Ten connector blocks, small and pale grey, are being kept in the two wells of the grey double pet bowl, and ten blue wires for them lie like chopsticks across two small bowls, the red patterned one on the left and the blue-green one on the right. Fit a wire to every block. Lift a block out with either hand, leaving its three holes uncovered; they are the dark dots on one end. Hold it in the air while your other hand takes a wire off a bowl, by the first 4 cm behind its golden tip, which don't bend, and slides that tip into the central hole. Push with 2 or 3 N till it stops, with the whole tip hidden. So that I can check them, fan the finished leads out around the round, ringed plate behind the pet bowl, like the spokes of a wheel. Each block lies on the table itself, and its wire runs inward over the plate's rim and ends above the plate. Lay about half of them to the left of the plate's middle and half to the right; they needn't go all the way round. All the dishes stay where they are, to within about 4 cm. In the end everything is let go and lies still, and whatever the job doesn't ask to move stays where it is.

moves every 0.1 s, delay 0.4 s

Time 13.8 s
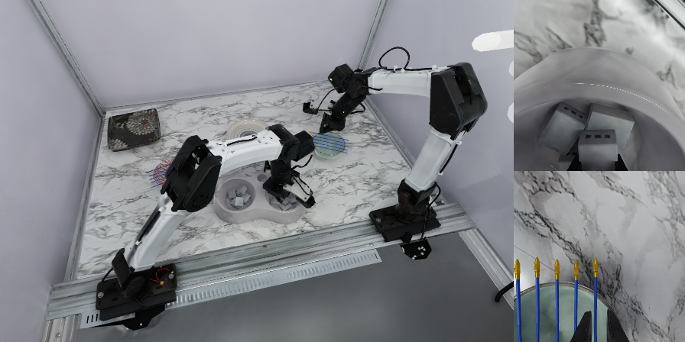C553 R562673425465593514528496596012 L522685361512599490435501424023

L500461501505500493490
L499464501505500494490
L498469500504500495490
L499472500504500496490
L499473501504500496490
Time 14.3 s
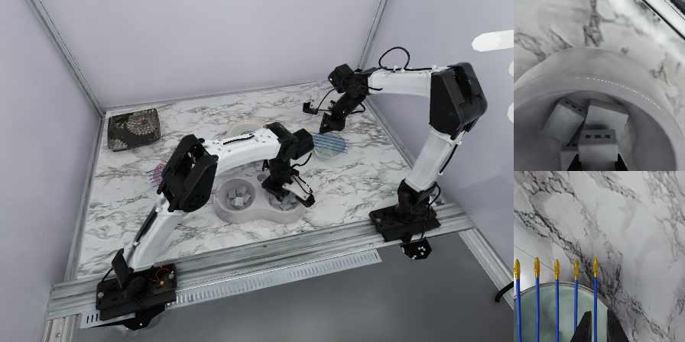C553 R562673425465593514528496596012 L522680361515599492435504424022

L499472501504500496490
L498472501504500496490
L499473501504500496490
L498475500503500496490
L498478500503500497490
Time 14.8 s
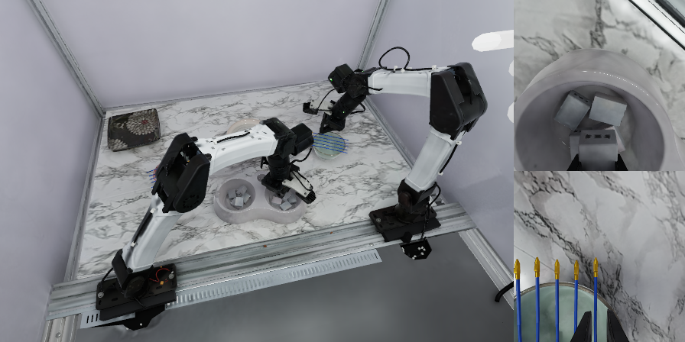C553 R562673425465593514528496596012 L522677361517598493436506424022

L498480500503500497490
L498480500503500497490
L498480500503500497490
L499481501503500497490
L499487501
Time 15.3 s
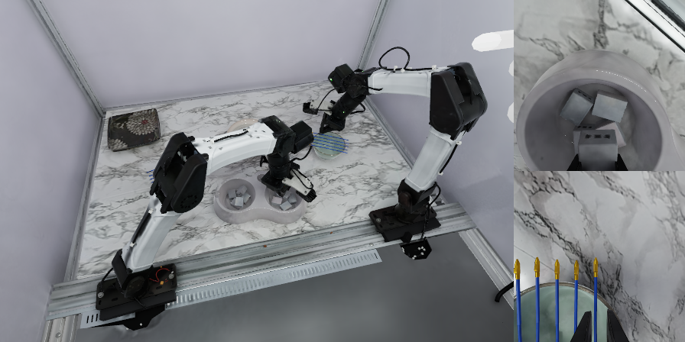C553 R562673425465593514528496596012 L522675361519598494436508424022

L498497501
L498504500
L498506500
L498506500
L498505500
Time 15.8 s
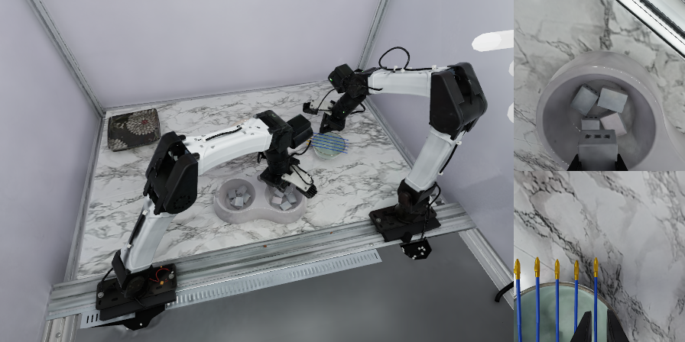C553 R562673425466593514528496596012 L522669361523597497436513424022

L498505501
L498505501
L499505501
L499505501
L499505501
L499505501
L500504501
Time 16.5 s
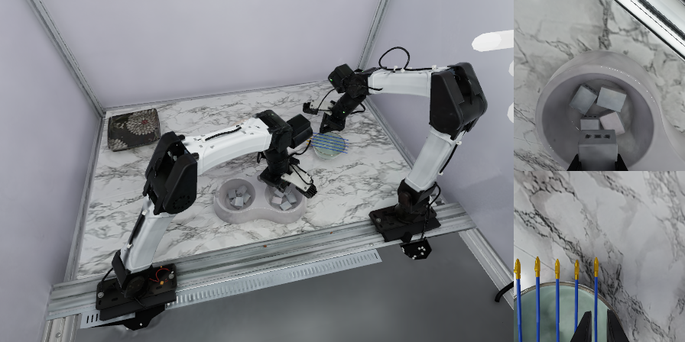C553 R562673425466593513528496596012 L522669361522598497436512424023

L500504501
L500503501
L500503501
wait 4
R499503499499500500500
R499506499498500499500
R499508499
R499510499497500499500
R499509500497500499500
R499509500497500499500
R498506500
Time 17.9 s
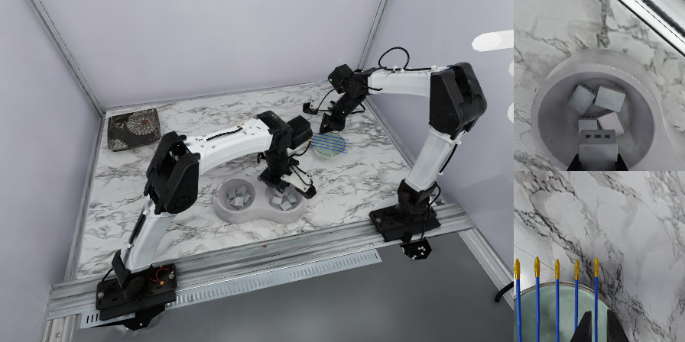C553 R562674425466593512528497596012 L522670361521598497436511424023

R498502501
R498500501
R498500501
R498500501
R498500501
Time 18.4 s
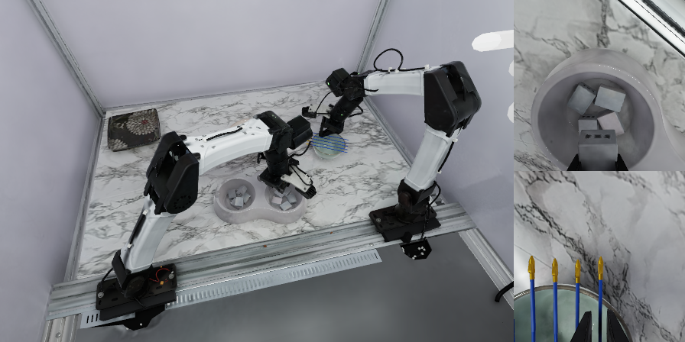C553 R562677424467594509528500596012 L522670361521598497436511424023

R499500502500501500488
R499500502500501500488
R499500502
R499499502
R500499502
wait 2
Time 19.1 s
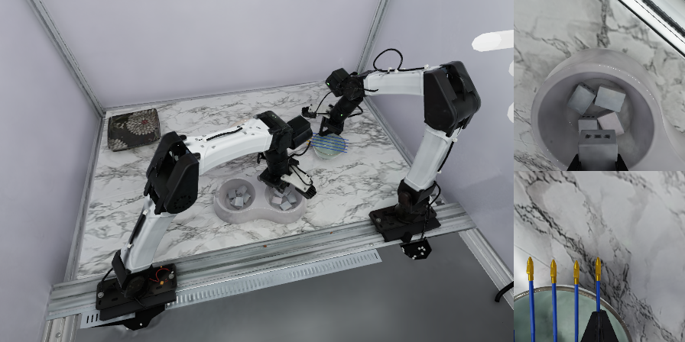C553 R562677424467594509528500596001 L522670361521598497436511424023

hold
L496499504497492500490
L492499507495485499490
L488499510492478498490
L486499509490474498490
L488496507490473496490
L491492506490473495490
L492490505491472494490
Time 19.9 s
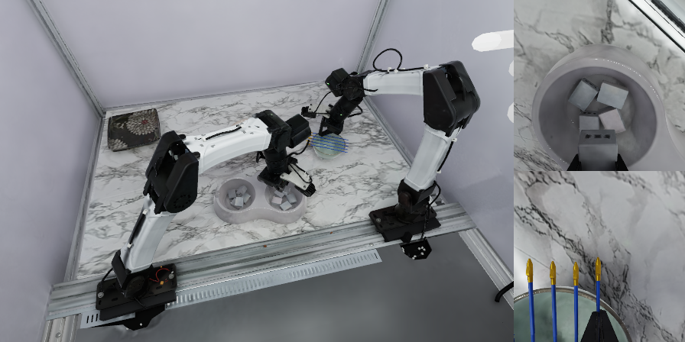C553 R562677424467594509528501596001 L520671363521598497443509418023

L493484506491472493490
R498490500504496501499 L493482506492472493490
R496480500509492503499 L494477507493472492490
R489477500513485504499 L495475507493472492490
R483474500516479505499 L495475507494472491490
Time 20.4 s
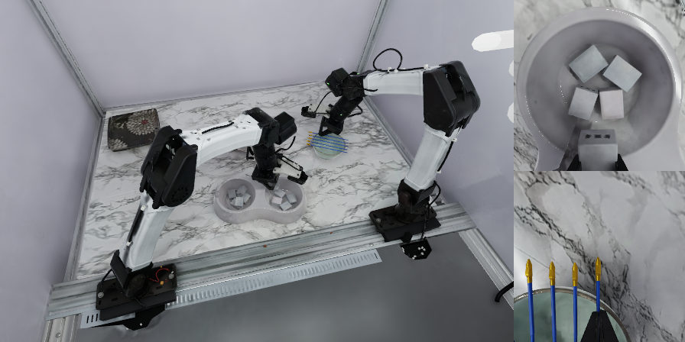C553 R562677424467594509528501596001 L513675367520598492472498404023

R476477500518475506499 L494475508494472491490
R473482501519474506499 L493477507493472492490
R471486501520473507499 L495476508493472492490
R469487501520473508499 L495476509494471492490
R470488500519472508499 L495477508494472492490
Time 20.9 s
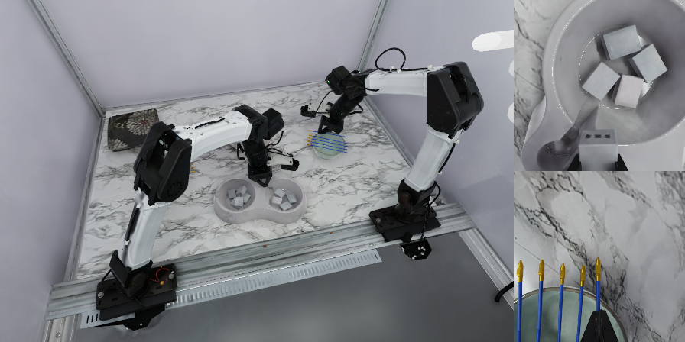C553 R560673424465593512516493598001 L508675371525597491505489401023

R469489499519472508499 L494476508494472492490
R468489498519472509499 L495475509494472491490
R468492497518471508499 L495476510494472492490
R468494496518471508499 L495476509494472492490
R468494497518471508499 L495477510494472492490
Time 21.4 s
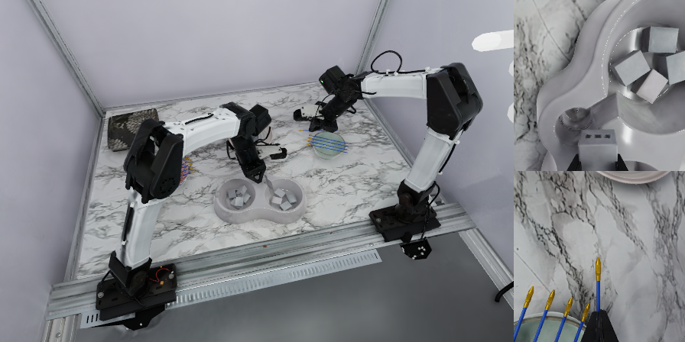C553 R551672426457588518489475596001 L503675375529595491537481409023

R468497496517471508499 L494477509494472492490
R468500495516471507499 L494476510495472492490
R468500494516471507499 L498476513495472492490
R467499494517471507499 L501476515495472492490
R460495495516472508499 L509476520497476492490
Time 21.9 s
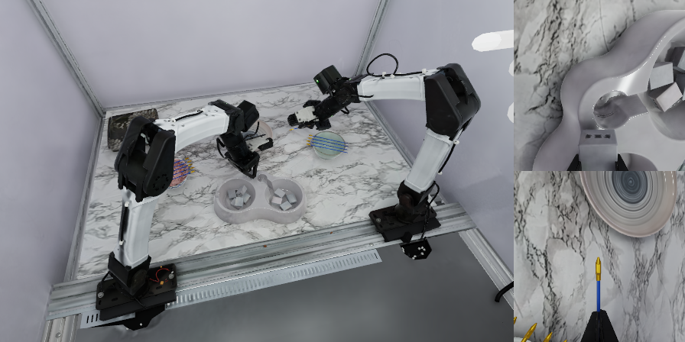C553 R541669427447582521464456582001 L498675378533594493565472429023

R452492496515473508499 L514477524499480491490
R447489489512476508499 L515477521501487492490
R446486482509478509499 L515480517502492493490
R451486475507481508499 L511486510502496495490
R460488470504483507499 L509489506501498496490
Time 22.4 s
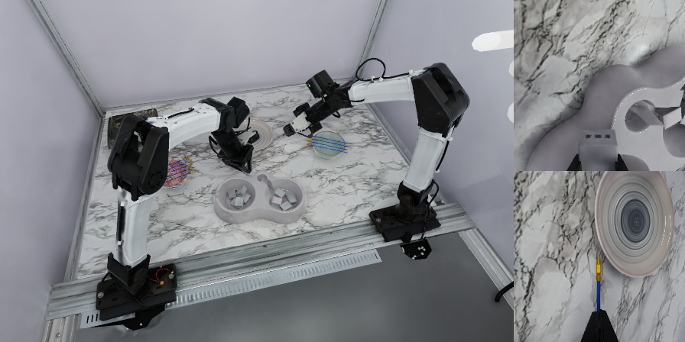C553 R531673426440578515444445562001 L496673383536593497582467454023

R469489469503486506499 L509489506502499496490
R476490470502488506499 L509488506502499496490
R480490474502490506499 L508489505502500496490
R484491479501491506499 L506492504502500497490
R486491482501492505499 L504496501
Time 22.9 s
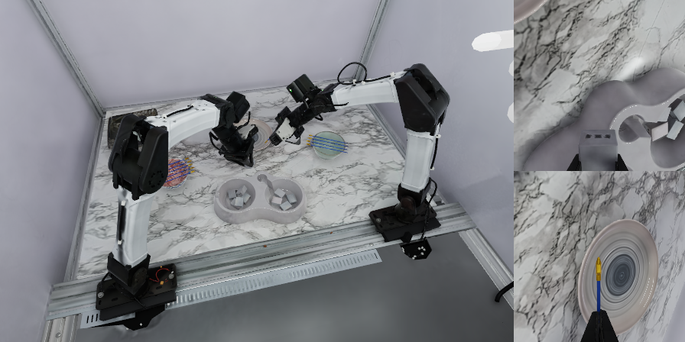C553 R516672418435576507435440546001 L497671386538592500584465459023

R489491484501493505499 L502498500
R489491484501493505499
R490491485501493505499
R490491485501493505499
R491491486501493505499
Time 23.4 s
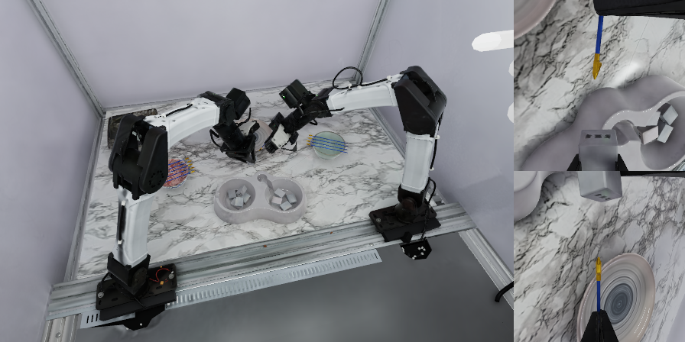C553 R511671411434575503432439541001 L499669388541591501584463460023

R491491486501494505499
R492491489501494505499
R494491491501495505499
R495491493501495505499
R495491494501496505499
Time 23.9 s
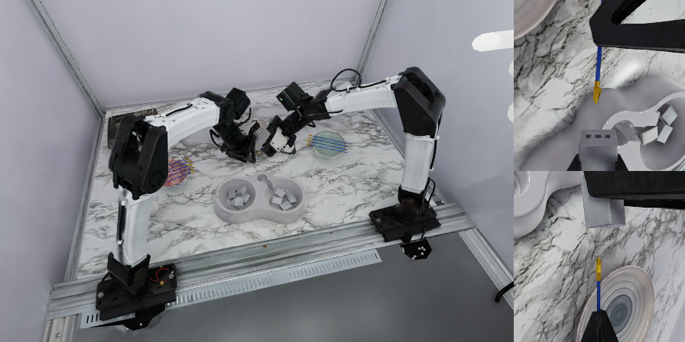C553 R509671408434575501431439539001 L499669388541591501583463460023

R495491494501496505499
R495491494501496505499
R496492495501496505499
R497493495500497504499
R499495496500498502499
R500495498
R501495499
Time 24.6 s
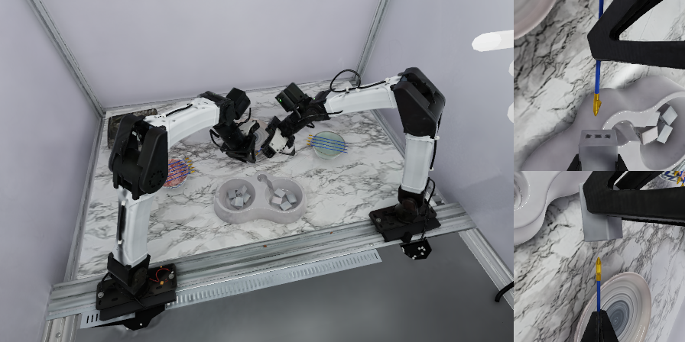C553 R508671406433574500431437537001 L499669388541591501583463460023

R501497500
hold
R501502500
R501503501
R501503500
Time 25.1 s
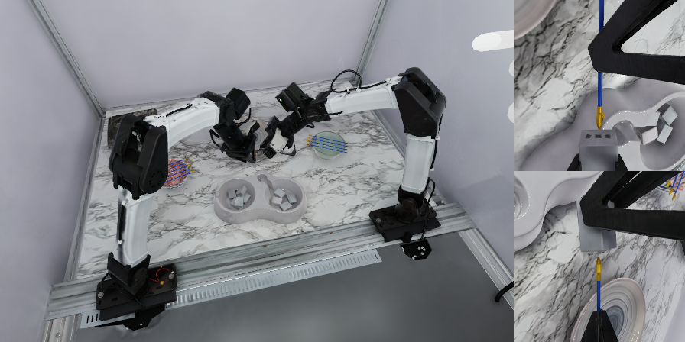C553 R507669405431572498432436535001 L499669388541591501583463460023

R501503500
R501503500
R501503500
R501503500
R501503500
R501502500
R501502500
R501502501
R501502500
R500503500
R499503500
R498503500
R499503500
R499503501
R499503502
R499503502
R499503502
R499503502
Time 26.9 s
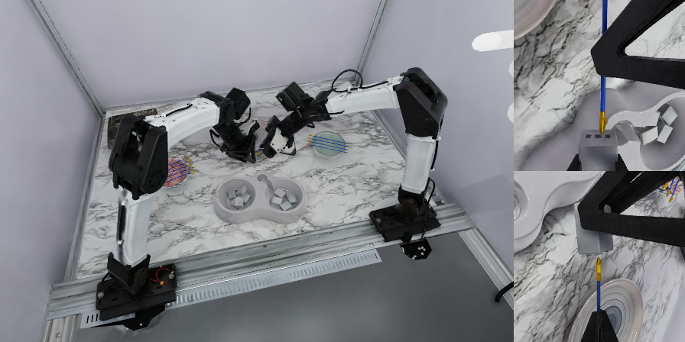C553 R507669405431572498432436535002 L499669388542591501583463460023

R499503502
R498502499500499500499
R496500496
R496498496
R497497497
R498497499
R498497499
R498497499
R498497499
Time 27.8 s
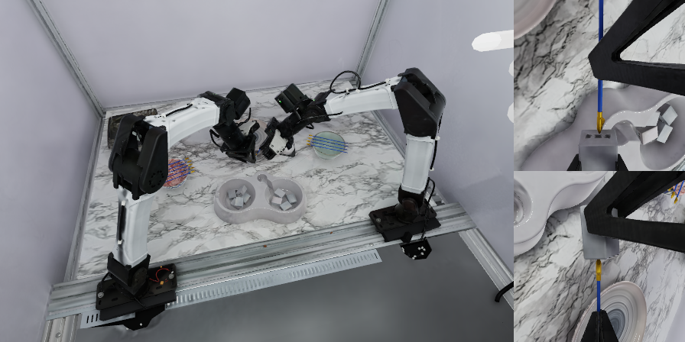C553 R507670404432573498431436535002 L499669388541591501584463460023

R498497499
R498498499
R498498499
R498497499
R498498499
R498498499
R498498499
R498498499
R499498499
R499498499
R499498499
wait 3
R501499502
R502499505500501500499
R502499505
R502499505
R501498504
R501498504
R501498504
R501498504
R501498504
R501498504
R501499504
R501499502
hold
R500501498 L499502499
R499501496499499500499 L499502499
R498501495 L499502498
R499501495 L500502498
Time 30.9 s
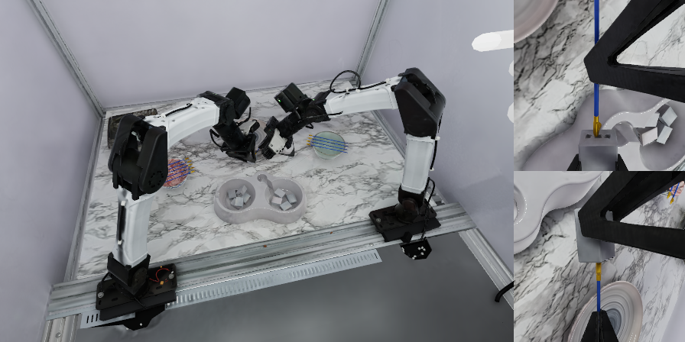C553 R506669405431572498432435534002 L499668388542591502583463459023

R499501496 L500502498
R499501497 L499502499
R500501497 L499502499
R500501498 L499501499
R500501497 L500501498
R500501498 L500501498
R500501498 L499501499
R500501498 L499501499
R500501498
L500501498
L500501498
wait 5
R499501498500499500499
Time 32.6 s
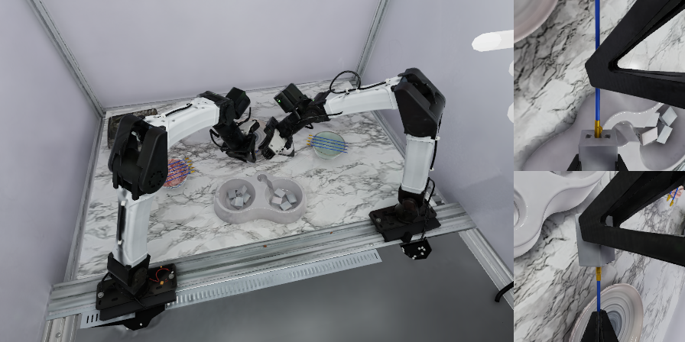C553 R506669404431572497432436535002 L499668388542591502583463459023

R498501495500498499499
R497501493
R496502491500497499499
R495502491500497499499
R495502490501497499499
R495502491501497500499 L500501502
R496501494 L500501502
R498501498 L500501502
R499501499 L500501503
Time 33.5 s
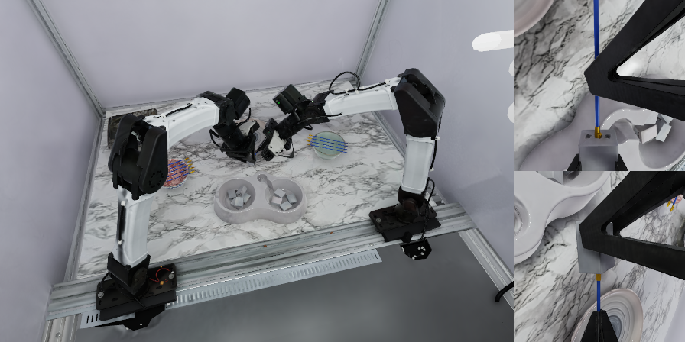C553 R505669402431572496431436533002 L499668387542591501583462460023

R499501499 L500501503
R499501499 L500501503
R499501499 L500501502
R499501499 L500501502
R499501499 L500501502
R499501499
R499501499
hold
R499501499500499500521
R499501499500500500521
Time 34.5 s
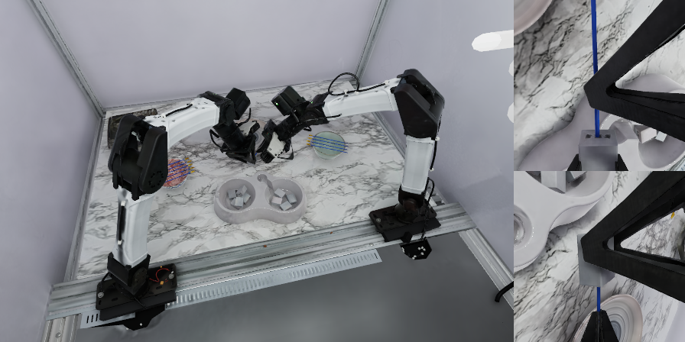C553 R504669400431572495430436532002 L499669387542591501583462460023

R499501499500500500517
R500501502 L500500498
R502501505 L500500496
R502501505 L500500496
R512493510 L500500496
R523484515 L500500496
R528480518 L500500496
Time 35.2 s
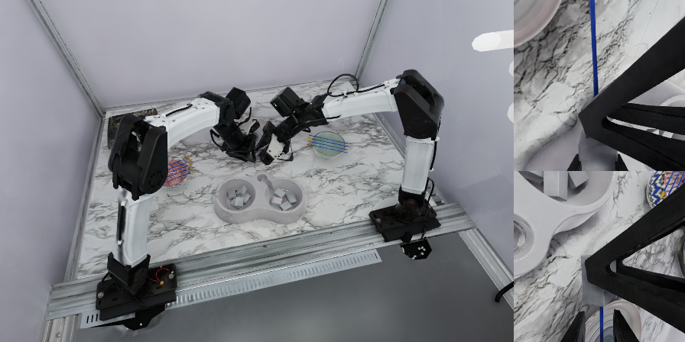C553 R503669399431572494430435531021 L499669389541591503584463459023

R525479509497507499500 L486504502501504503490
R517477495496511500500 L473509508504508506490
R510482489496509501500 L475509508504508506490
R506491486494513499500 L465512513506509508490
R502497489493517499500 L460515514507511510490
R501499492493519498500 L461517513508512511490
R500496492493520499500 L456518515509513512490
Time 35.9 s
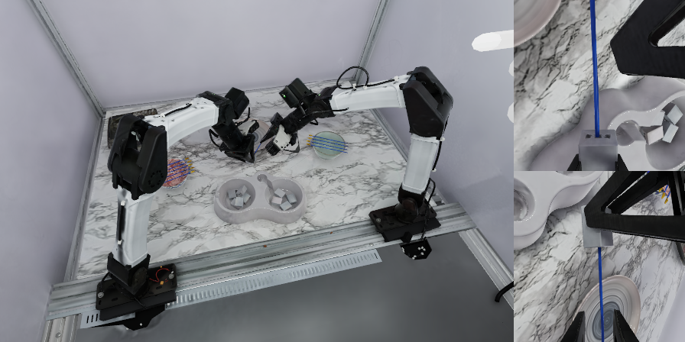C553 R509665403430571497433436537021 L496669390540592503582466455023

R499492495494522500500 L454518516510514513490
R499490497495522501500 L458516516510514512490
R499491496494523501500 L457515519511514512490
R499492496494523501500 L457515522512514512490
R500492498495522501500 L461514521512514511490
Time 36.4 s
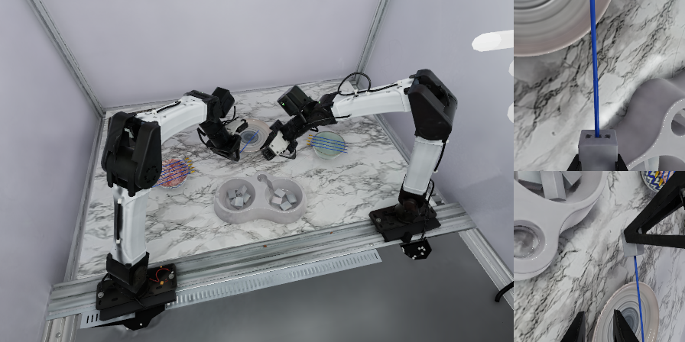C553 R508667398433574500437443553021 L483674394532595506579477444023

R499492497494524501524 L462521521512514512490
R498492496493526501524 L464527521512515512490
R499491498495523501516 L473524518511512510490
R499492497494524501500 L483525515506509508490
R499493498494527501500 L491526513502505506490
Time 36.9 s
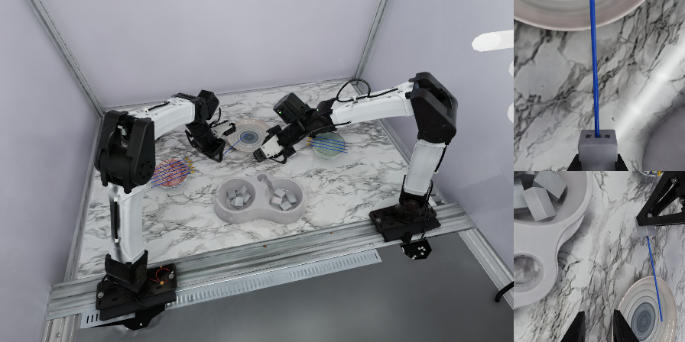C553 R507668393435576507449449569029 L468679399522597510572491432023

R498493496492529501500 L496523510501503504490
R497494494492531501500 L496520508500502503490
R496495494491532500500 L497512508501502502490
R495495496491533500500 L497508508502501502490
R495498497490533499500 L497508507
